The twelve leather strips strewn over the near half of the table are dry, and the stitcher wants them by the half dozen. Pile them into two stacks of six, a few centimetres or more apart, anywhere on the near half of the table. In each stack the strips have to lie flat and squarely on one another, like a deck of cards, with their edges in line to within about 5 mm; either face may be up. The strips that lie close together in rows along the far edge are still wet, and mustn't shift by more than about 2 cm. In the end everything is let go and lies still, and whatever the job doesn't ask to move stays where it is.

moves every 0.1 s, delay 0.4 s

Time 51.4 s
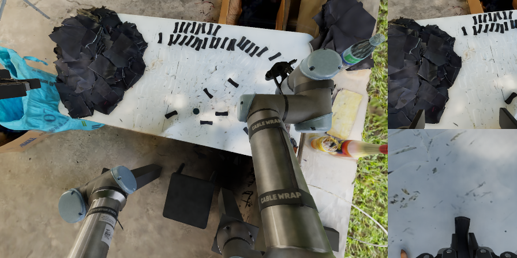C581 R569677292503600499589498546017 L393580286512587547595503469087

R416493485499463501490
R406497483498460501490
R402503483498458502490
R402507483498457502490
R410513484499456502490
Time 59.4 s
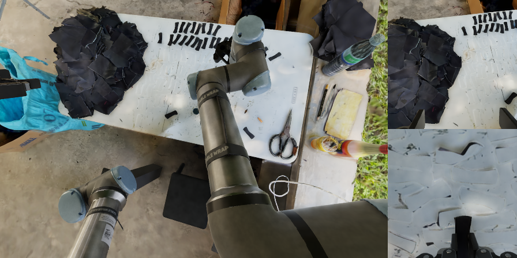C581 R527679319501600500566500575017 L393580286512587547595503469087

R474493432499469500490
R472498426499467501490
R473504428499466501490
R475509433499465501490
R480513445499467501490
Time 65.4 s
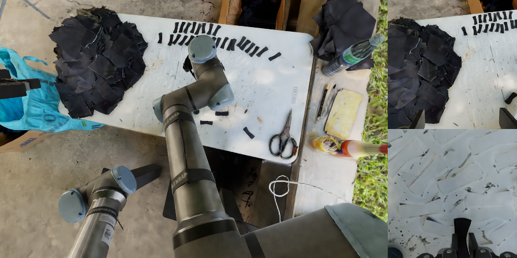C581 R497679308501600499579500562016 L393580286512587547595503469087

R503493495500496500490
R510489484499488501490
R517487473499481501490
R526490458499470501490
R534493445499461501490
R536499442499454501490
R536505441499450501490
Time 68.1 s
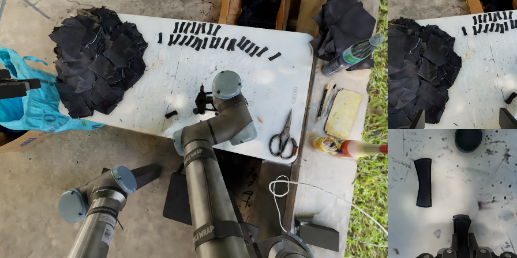C581 R513681283501600497504503600030 L393580286512587547595503469087

R557491455502536500500
R562497450502539500500
R559504452502540500500
R555510455502541500500
R544515464502538500500
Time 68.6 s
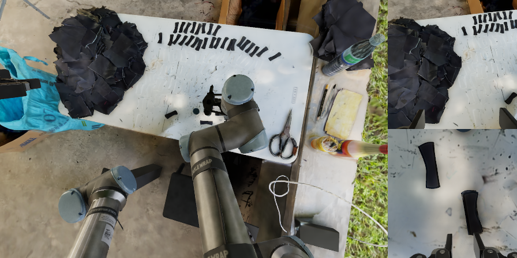C581 R521677277501600498522502598028 L393580286512587547595503469087

R534519472502535500500
R523518482502529500500
R514516489502523500500
R508511494501516500500
R504508497501510500500
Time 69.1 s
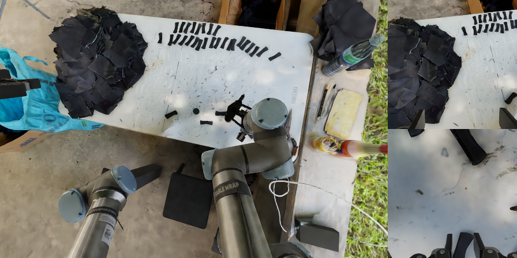C581 R538678263500600499559500581028 L393580286512587547595503469087

R502505498501506500500
R501503499
hold
hold
hold
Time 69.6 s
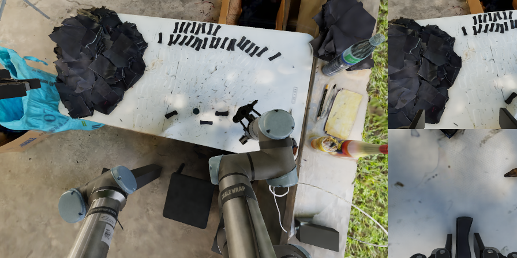C581 R543683259501600501576499565028 L393580286512587547595503469087

hold
R500499500
R500498500
R500498500
R500498500
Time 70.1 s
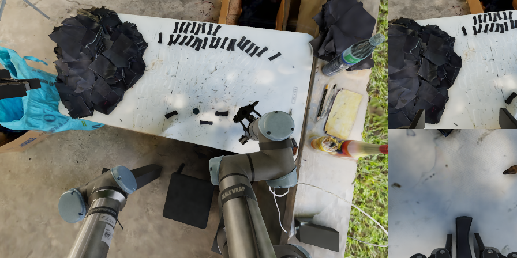C581 R543683259501600501577499563028 L393580286512587547595503469087

R500498500499499500482
R500498500500499500482
R500497501500499500482
R500496501
R500491501500500500488
R500487500500500500494
R500484500500500500495
R500482500500500500495
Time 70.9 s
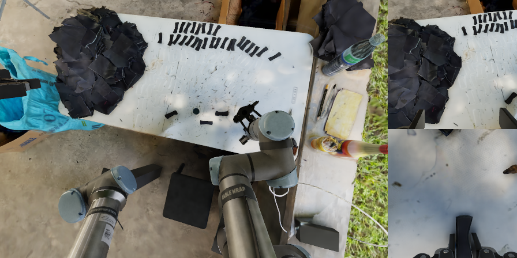C581 R543683259501600501577499564019 L393580286512587547595503469087

R500486500
R500491500
R500495500
hold
hold
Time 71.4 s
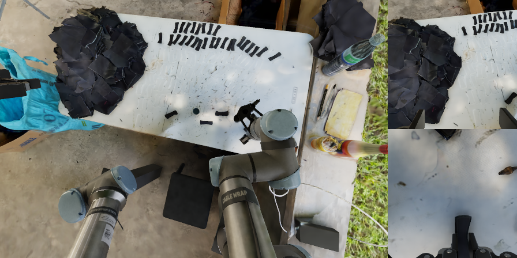C581 R543679259501600501577499564016 L393580286512587547595503469087

hold
hold
hold
R496497503500498500490
R492494506500496500490
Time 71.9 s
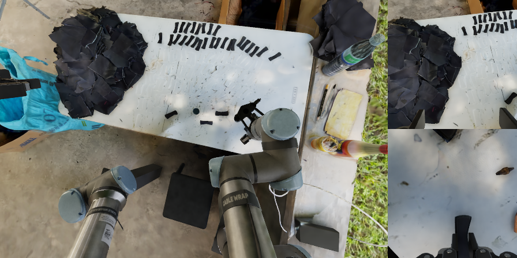C581 R543677259501600501577499564016 L393580286512587547595503469087

R479491516499489500490
R467490525499481500490
R451493539498470500490
R437497549498461500490
R433503552497454500490
R433507552497449500490
R442512543497451500490
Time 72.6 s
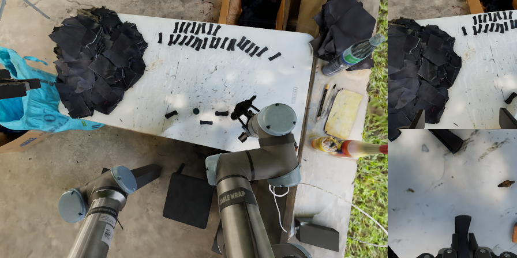C581 R539675263501600501571499570016 L393580286512587547595503469087

R452516536497454500490
R466516525498462500490
R477516516498470500490
R486513509499480500490
R492510505499487500490
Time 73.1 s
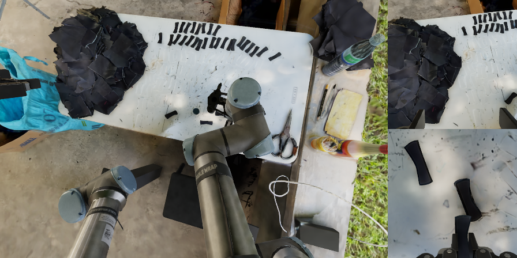C581 R519676278501600498528501596016 L393580286512587547595503469087

R495507503500493500490
R497504502500496500490
R498503501
R498502500
hold
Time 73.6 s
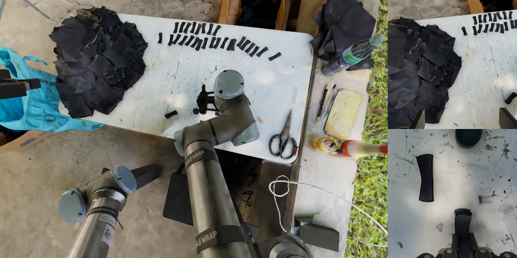C581 R514680282501600497503503600016 L393580286512587547595503469087

hold
hold
hold
hold
hold
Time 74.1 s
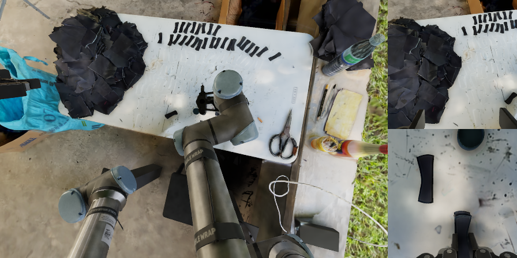C581 R514680283501600497502503600016 L393580286512587547595503469087

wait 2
R501500500500500500514
R501500500500500500513
R498494499500500500513
R495489497500501500513
R482486490500501501512
R468484483
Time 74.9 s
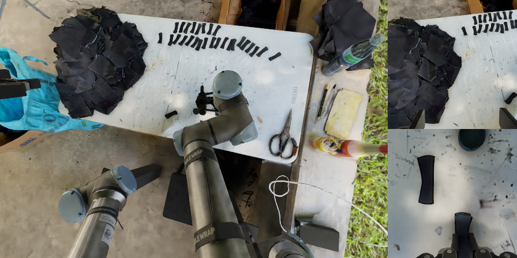C581 R513681282501600497501503600016 L393580286512587547595503469087

R456491476499502501500
R447499470499503501500
R451509472499503501500
R458516476499503502500
R470517484499503502500
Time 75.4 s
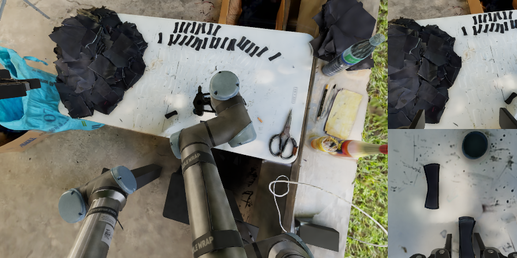C581 R509678280501600497502503600029 L393580286512587547595503469087

R481517490
R489513494
R494510496
R497506498
R498504499
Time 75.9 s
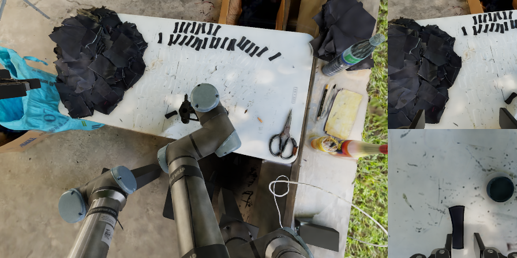C581 R496681273500600496506504600029 L393580286512587547595503469087

R498502499
hold
hold
hold
R499500500500500500482
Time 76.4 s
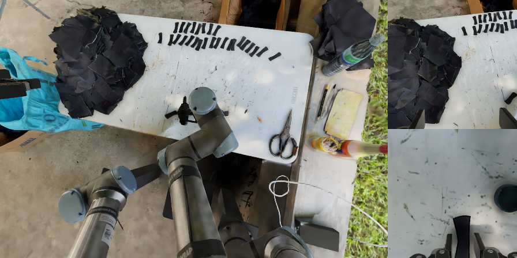C581 R495683272499600496506504600029 L393580286512587547595503469087

R500500500500500500482
R500499500500500500482
R500498500
R500492500500500500489
R500487500500500500493
R500483501500500500493
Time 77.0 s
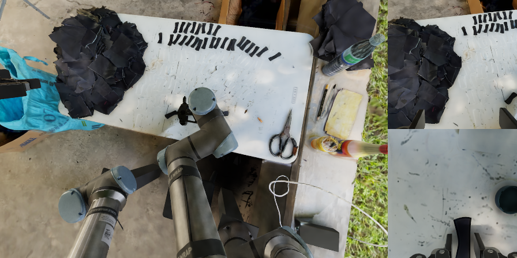C581 R495683272499600496506505600025 L393580286512587547595503469087

R500480501500500500493
R500484501
R500488501
R500493501
R500496501
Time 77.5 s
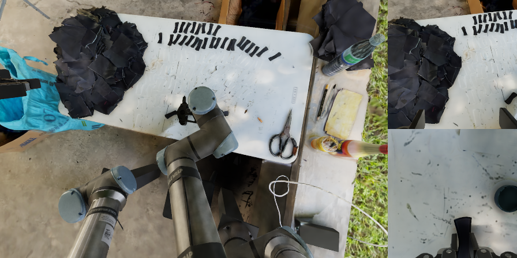C581 R495681272499600495506505600017 L393580286512587547595503469087

R500497501
hold
hold
hold
hold
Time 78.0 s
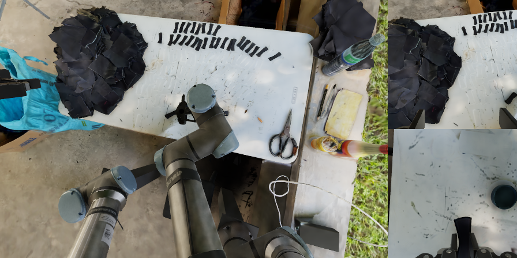C581 R495678272499600495506505600017 L393580286512587547595503469087

hold
R504498502
R507495504
R519494511501499500490
R530493517
R540496523501498499490
R548500527501497499490
R545506525501496498490
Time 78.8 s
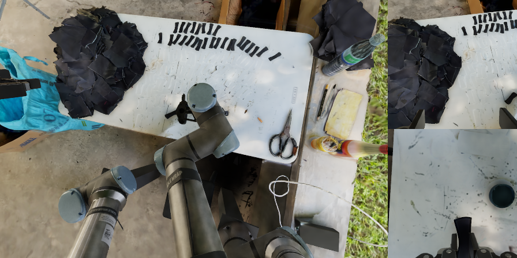C581 R496677273499600495506505600017 L393580286512587547595503469087

R540510522501496498490
R530511516500497498490
R520512511
R513510507
R507508504
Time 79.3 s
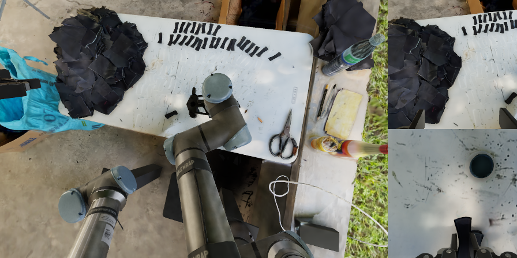C581 R507676279500600497504503600017 L393580286512587547595503469087

R504505502
R502503501
R501502501
hold
hold
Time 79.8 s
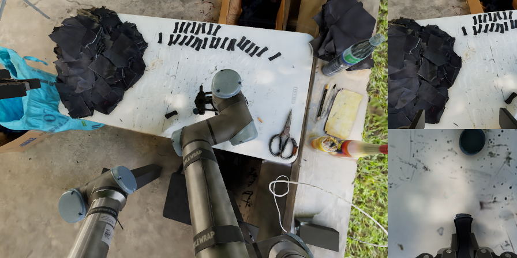C581 R513679282501600497502503600017 L393580286512587547595503469087

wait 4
R500500499501499500514
R500500499501499500511
R500493499501501501511
R500487499501503501511
R503470496503511502511
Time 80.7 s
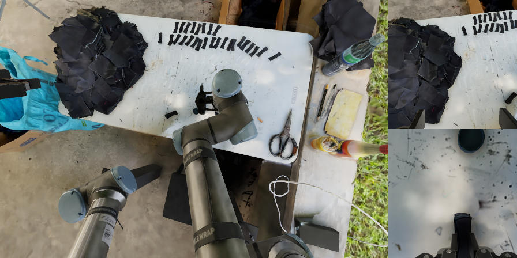C581 R513680283501600497502503600017 L393580286512587547595503469087

R506457493504518503500
R514439486507528505540
R521425480509537506540
R531414470511543507540
R538406463512547508540
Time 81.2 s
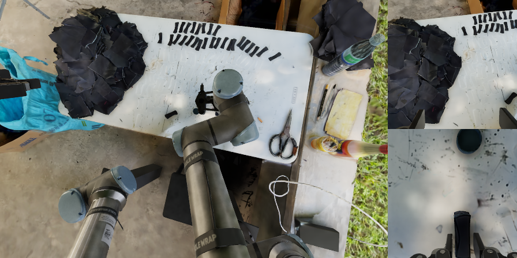C581 R513677282501600498504502600028 L393580286512587547595503469087

R546404456512549508540
R550404451512550508536
R555406447512550508521
R558408445513550508520
R561410442513550508517
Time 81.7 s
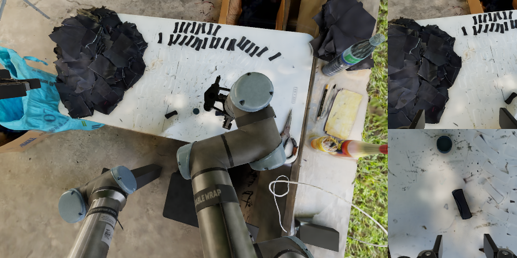C581 R520654276496600509541493591059 L393580286512587547595503469087

R562412441513550508507
R564414439513550508500
R565416438513550508500
R564419439513550508500
R562422440513550508500
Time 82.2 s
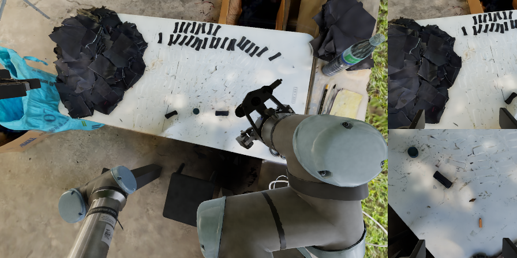C581 R537625261497597525581488557088 L393580286512587547595503469087

R556431446512547508500
R550439451511543507500
R539452462509535506500
R530463470507528505500
R520476480505519503500
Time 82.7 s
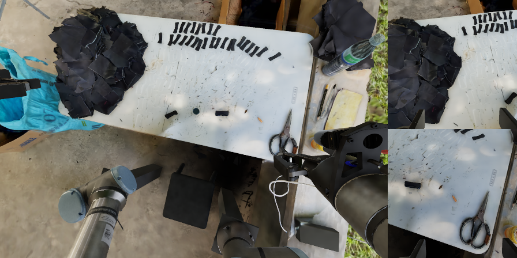C581 R556600244505593537599491507088 L393580286512587547595503469087

R512486488503512502500
R507492493502506501500
R503496496501503501500
R502498498
hold
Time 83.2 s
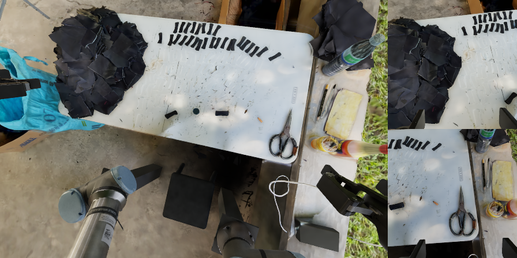C581 R568586232515589542596499470088 L393580286512587547595503469087

hold
hold
hold
hold
hold
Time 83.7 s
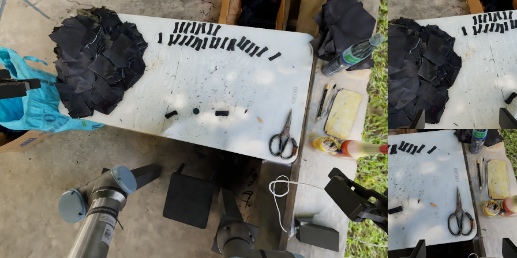C581 R569585232515589543595499468088 L393580286512587547595503469087

hold
hold
hold
hold
hold
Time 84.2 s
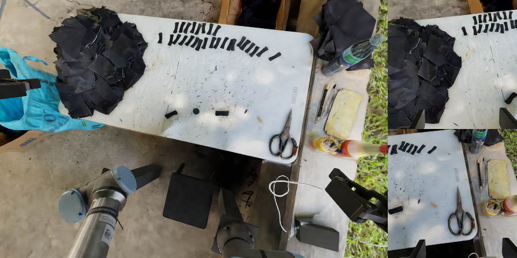C581 R569585231515589543595500468088 L393580286512587547595503469087

hold
hold
hold
hold
hold
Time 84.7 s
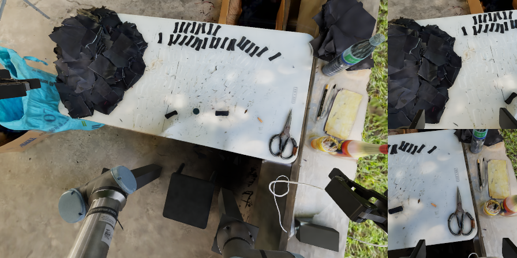C581 R569585232515589543595500468088 L393580286512587547595503469087

done
